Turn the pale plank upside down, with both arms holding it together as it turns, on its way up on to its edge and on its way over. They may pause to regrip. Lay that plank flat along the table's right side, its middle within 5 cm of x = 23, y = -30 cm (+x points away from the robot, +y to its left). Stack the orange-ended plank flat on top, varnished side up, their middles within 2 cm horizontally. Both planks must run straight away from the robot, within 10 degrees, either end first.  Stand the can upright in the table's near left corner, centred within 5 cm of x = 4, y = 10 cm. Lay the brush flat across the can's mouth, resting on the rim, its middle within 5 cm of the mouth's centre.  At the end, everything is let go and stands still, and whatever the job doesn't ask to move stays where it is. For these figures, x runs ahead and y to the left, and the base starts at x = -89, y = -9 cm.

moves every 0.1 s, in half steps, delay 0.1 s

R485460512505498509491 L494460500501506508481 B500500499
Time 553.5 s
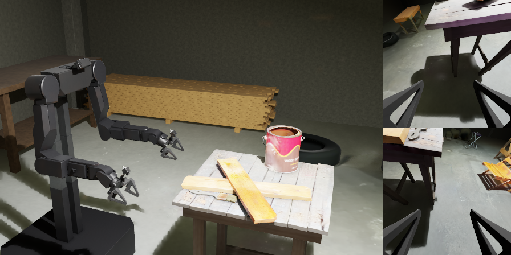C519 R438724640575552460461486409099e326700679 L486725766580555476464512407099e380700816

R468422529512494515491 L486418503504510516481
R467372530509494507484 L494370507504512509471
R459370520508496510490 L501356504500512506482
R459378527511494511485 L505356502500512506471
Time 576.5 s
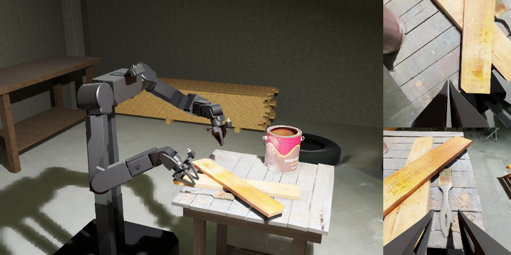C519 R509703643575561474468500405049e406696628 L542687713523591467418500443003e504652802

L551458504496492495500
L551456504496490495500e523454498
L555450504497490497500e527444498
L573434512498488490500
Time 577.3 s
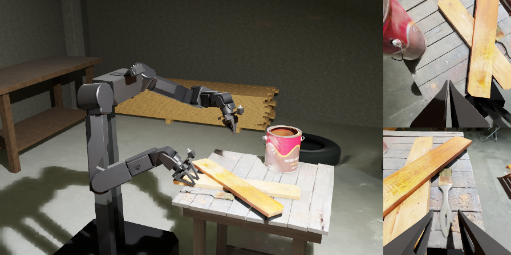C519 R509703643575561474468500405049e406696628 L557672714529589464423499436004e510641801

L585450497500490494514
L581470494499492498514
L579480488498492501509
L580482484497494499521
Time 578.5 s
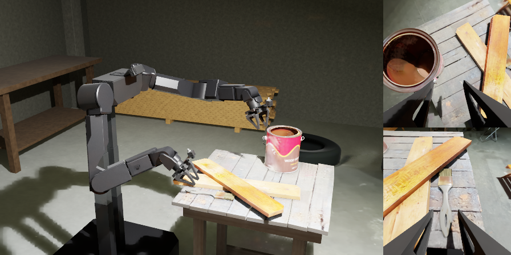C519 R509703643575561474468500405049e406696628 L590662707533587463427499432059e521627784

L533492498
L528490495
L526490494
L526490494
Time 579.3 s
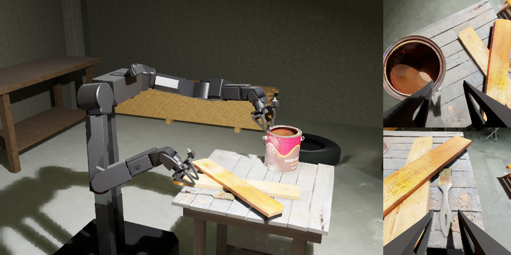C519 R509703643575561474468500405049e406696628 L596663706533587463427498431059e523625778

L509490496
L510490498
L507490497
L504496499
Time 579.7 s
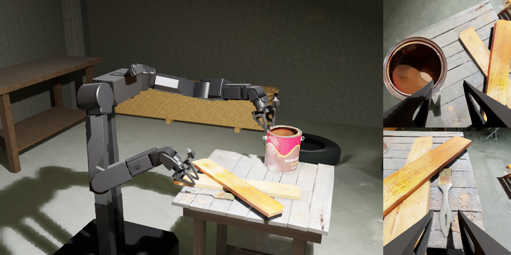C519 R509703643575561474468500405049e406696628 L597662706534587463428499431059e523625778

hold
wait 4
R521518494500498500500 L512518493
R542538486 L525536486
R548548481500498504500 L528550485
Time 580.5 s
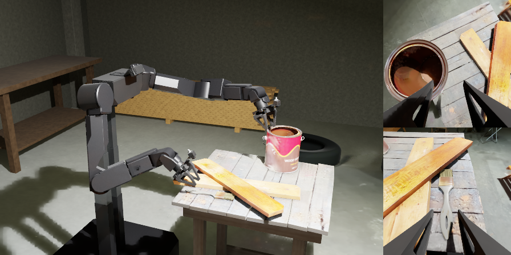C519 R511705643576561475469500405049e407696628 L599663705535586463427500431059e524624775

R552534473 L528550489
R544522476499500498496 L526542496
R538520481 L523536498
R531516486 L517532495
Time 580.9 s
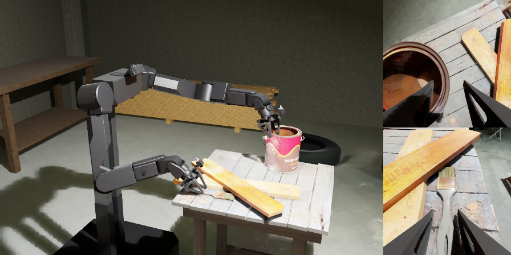C519 R518713641575561476470500405047e411695629 L603671701534586463427500432059e525625767

R531512486 L514534492
R523504487 L507522497
R511502489 L503508503
R505502492 L502500506
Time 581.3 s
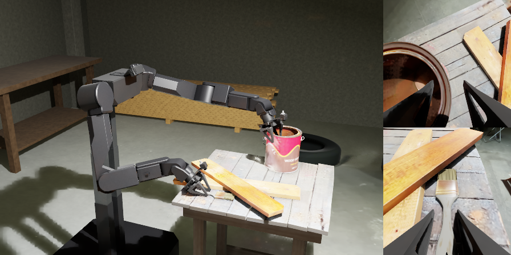C519 R522715640576560476470500405046e414695629 L605676699534587463427500431059e525625761

R505502491 L502500506
R503502492501502502460 L503500507501500502460
R505502491501502502460 L502498506500500500460
R502502489499502503469 L503498503500498500460
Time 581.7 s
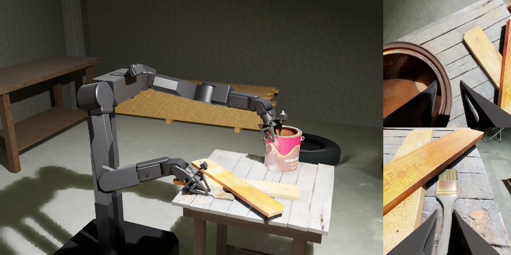C519 R522715640576561476470500405026e414695629 L606676700534587463427500431035e525625761

R502502495498500501480 L497500499500502500475
R502502495498500501480 L497502497500502500483
R502502495500500500481 L497502499500502500483
R500502496 L499502496500502500483
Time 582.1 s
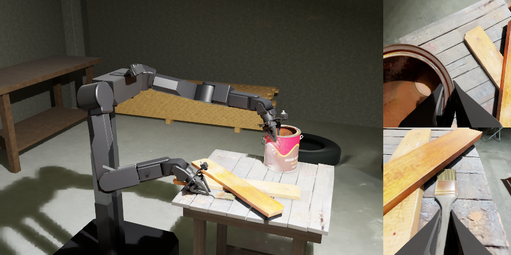C519 R523715639576561476470500405021e414695629 L606676700534587464428500431018e525625761

R484500502 L497474499
R467498509 L498448501
R455494516 L483432500
R446496517 L471422503495502493490
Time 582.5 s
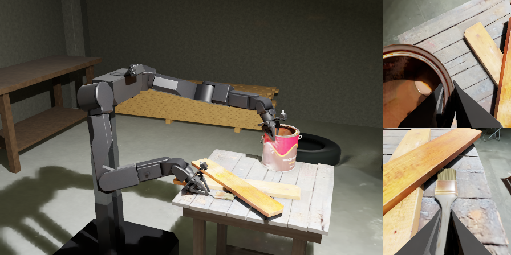C519 R521715639575561476469500405021e413695629 L604675702532589467428500430018e525624763

R452496514 L446434500493506492490
R458494514 L424466498496506495490
R461492515 L412488494497510497490e478546571
R459482516 L412494494497510497490e477542563
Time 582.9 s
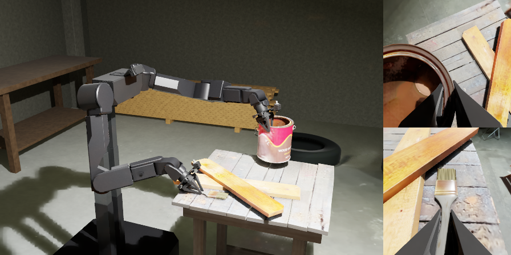C519 R514715641575561475468501405021e407696630 L595667705534588467430500429018e523626776

R459470516 L419482497496508495490
R459460516 L420472503496508495490
R475460512498496494490 L446472500495506493490
R478458511498496494490 L442482501496506495490
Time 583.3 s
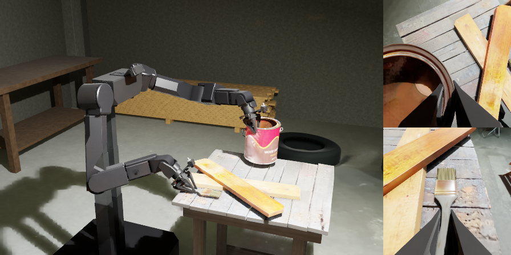C519 R507713643574563475468500405021e402697630 L581668707533588467429500430018e519633787

R475454512498496494490e478500498 L433486505
R469448514500494494490e473500498 L418486510497506497490
R477460511502496493490 L443484507497504497490
R489452500499494492490 L443482503496504495490e487488533
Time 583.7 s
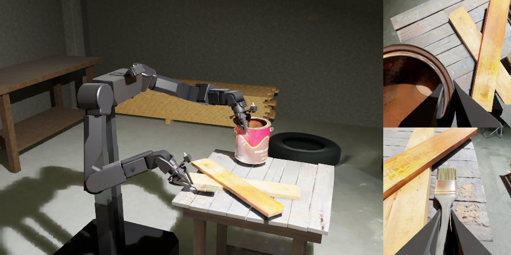C519 R503708646574564477471500404020e400697629 L569669709532589466428499430018e516635794

R494446496498490494490 L436480506496504495490e486484536
R496436495497488493490 L417484513500508496490
R502442495498492490490 L445480507498504494490
R514436497500488489490 L441490504499506496490
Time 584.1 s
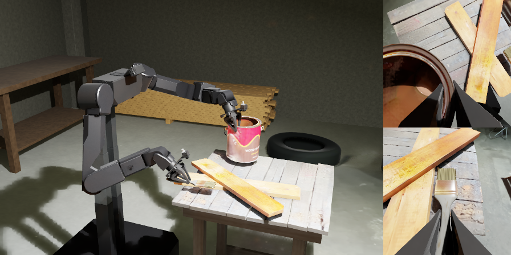C519 R501704647574564481477499403020e399695626 L558668712533588466428499430018e513634800

R522430496502480493490 L433494509
R526418485496480491490 L428494513e485488532
R533408481496478489490 L441504508499504496490e487488527
R536412492498472490490 L453510506499504496490
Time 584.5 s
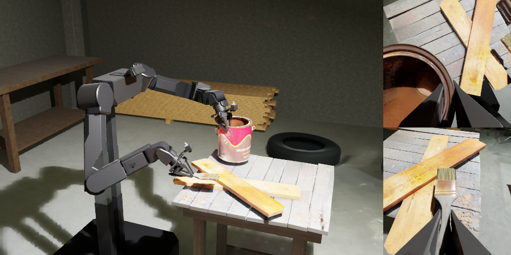C519 R505696647576565493490500401020e404691619 L546670714532588466428499430018e511634804

R529422486497480488490 L470502501496504495490
R528420485498480490490 L481518501
R528422495498472494490 L492532501
R530424484494480490490 L497528503
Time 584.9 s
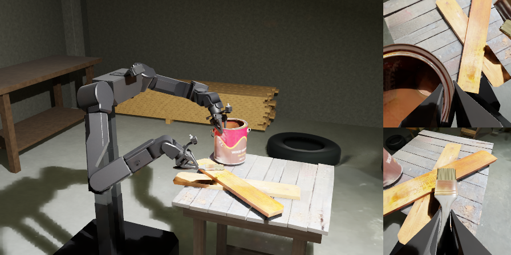C519 R511685648576565508509502400020e411685611 L542673714533587464427499431018e509635806

R530430478496484491490 L500512504
R525448488499480498490 L504502505
R531440481496482495490 L506500504
R521454481495492493490 L506500504e503488501
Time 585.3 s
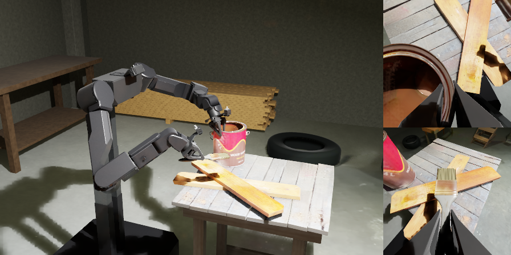C519 R517674647575563520525502403020e418678604 L541675714533587464427499432018e509636806

R511468485496494495490 L506500504e503488501
R509472494499490498490 L505496507
R515462488499490496490 L504496505
R514462486498492494490 L504498505
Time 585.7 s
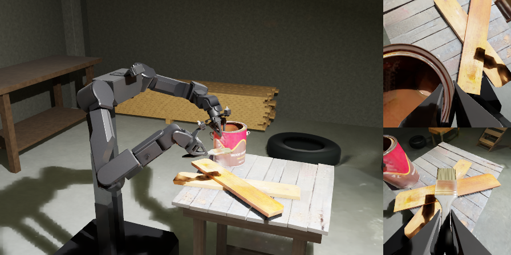C519 R520669647574562526532501405020e421674601 L541676713533587463427499432018e509635806

R508472488499496496490 L503498503
R506476489499496496490 L505496502
R508474493499494496490 L504496500
R506474489497496497490
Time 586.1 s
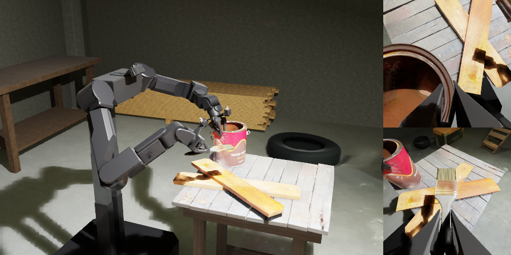C519 R522666646572562529537502407020e424671600 L541676714534587463427500432018e509635806

R506474489497496497490e505474479
R502480493e499478481
R499488492
R496496501
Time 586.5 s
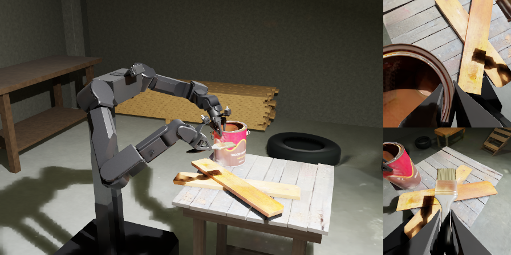C519 R523663645572562530538501408020e425668598 L541676714534587464427500432018e509635806

R496494501
R496494501
R496494501
R496494501
R498494501
R499494503
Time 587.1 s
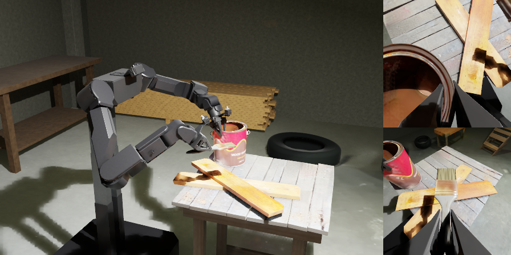C519 R523663644572562530538500408020e425668597 L541676714534587464427500432018e509635806

R499494503
R497496503
R497496503
hold
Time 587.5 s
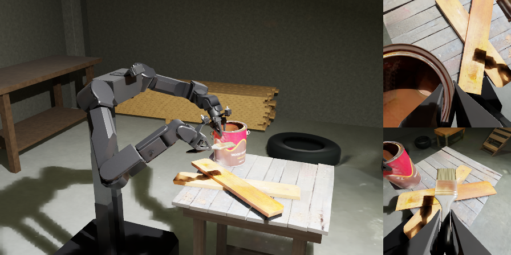C519 R523663644573562530538500408020e425667597 L541676714534587464427500432018e509635806

hold
hold
hold
L500500500500500500533
L500500500500500500533
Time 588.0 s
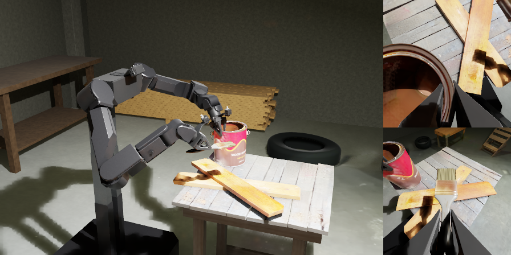C519 R523662644573562530538500408020e425667597 L541676714534587464427500431020e509635806

L497500499500500500528
L495506498501500502508
L494506496
L494506496
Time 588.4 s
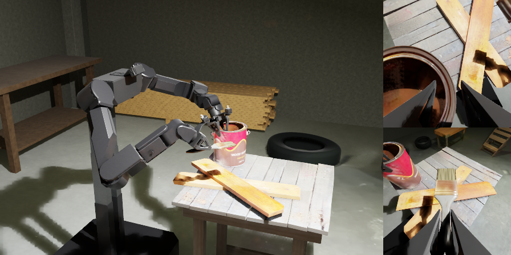C519 R523662645573562530538500408020e425667597 L542675714535587464428500431049e509634807

L495506498
L484478508
L475452518
L476444516
L474442515497508488500
L459454516499512487500
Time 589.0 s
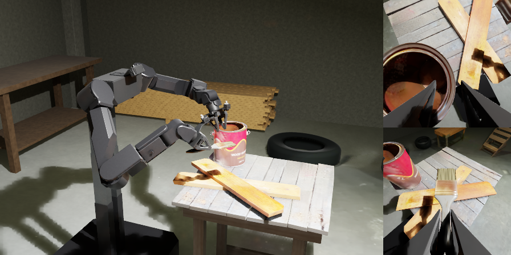C519 R523662645573562530538500408020e425667597 L540669718534587465428500430049e508631810

L448468514503518480500
L448484510504522471500e484478525
L437506503506528472500
L433516505510530470500
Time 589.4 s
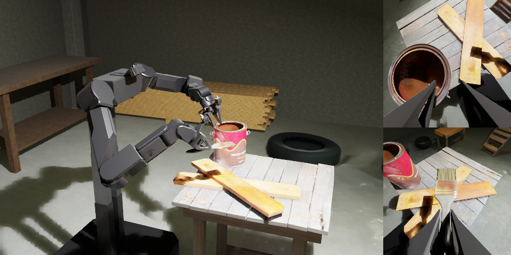C519 R523662645573562530539500408020e425667597 L533664721544581463423513438049e505628814

R504500511500498500490e507492495 L432516503506528472500
R508498520499496498490e514492499 L427526505508528476500
R515498537499492498490 L426530508510528477500
R519498548500492500490 L428528507508528477500
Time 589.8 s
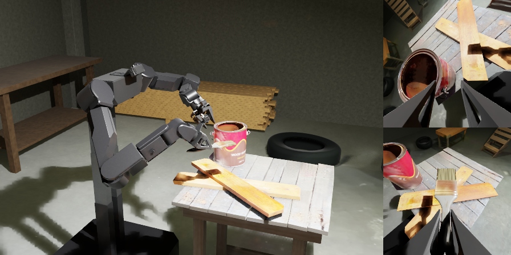C519 R523662647572562531540499408020e427666597 L525665721557570458420537453049e502628818

R527498569503488501490 L432528507506526478500
R533496584504486499490 L435528508508524482500
R528502560503492501490 L446522506506516489500
R527504558501492502490 L455520505505516490500e483522511
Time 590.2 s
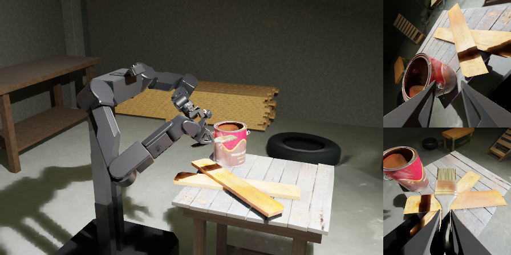C519 R526660658570561537547499412020e435666601 L516669722563561452423554467049e499630820

R531502563501490502490 L456520502504520483500
R533502567501490502490 L460522507506514487500
R532502569501490502490 L465522505506514487500
R531502569501488502490 L466528501504520483500
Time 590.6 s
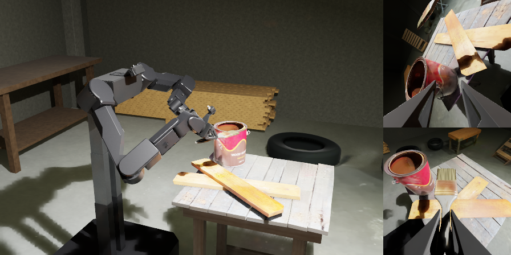C519 R531659669568561541553499415020e443666606 L512671722566553446428566476049e497633822

R530502566501490502490e549490532 L470534505506516489500
R531502567501490502490 L483540511509512486508
R532502571501488502490 L490542506509514479508
R531502567503490501490 L491548510510512487500
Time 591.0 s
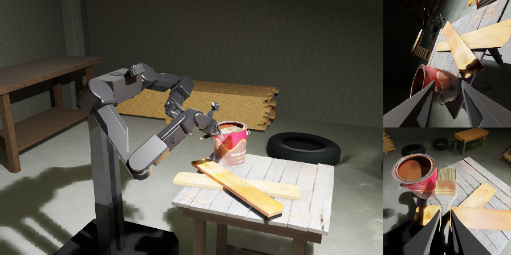C519 R535658680565561546559498419020e452664611 L507673721566543438437576486054e495635823

R530502572501490502490 L493548509509512486505
R530502572501490502490 L495544509509514479500
R529500568501490502490 L493550509509510486500
R528500571501488502490 L495550509509512484505
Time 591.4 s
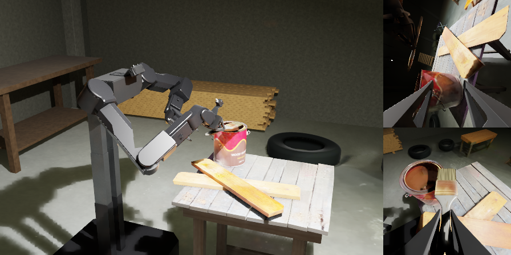C519 R540657693561561551565499424020e460662619 L506679721565536433448585495060e494637823

R532502571501488502490 L493548503508516482500
R531504567501492504490 L494548507509512486500
R528502573501490504490 L493546503509512484500
R527502575500488504490 L489544500507516480500
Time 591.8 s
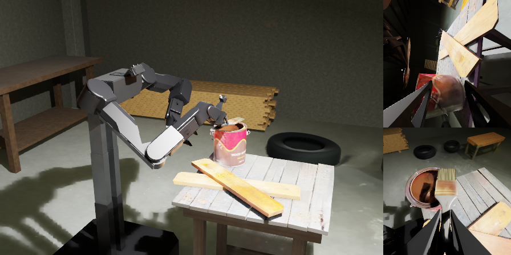C519 R545656705557560555570499429020e467659626 L506685721563529428461592503064e493639823

R529502568500490504490 L489546500507512484500
R528502573501490502490 L493550503508514482508
R529510574501490504490 L489550500506518478508
R520512557500492504490 L493548505508510486505
